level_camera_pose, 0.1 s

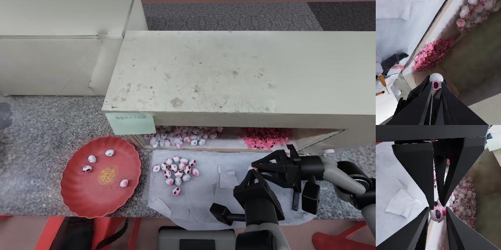R 178 419 69, -92 38 5, -26 -71 66, 24. L 163 411 52, 24 58 78, -57 -57 59, 12. Camera 538, -1 90 43, 100 1 0
R544605267408538505474429566024 L541603263524558578443443559012

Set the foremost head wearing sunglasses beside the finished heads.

R544605267408538505474429566019 L541601261524558578443443559011
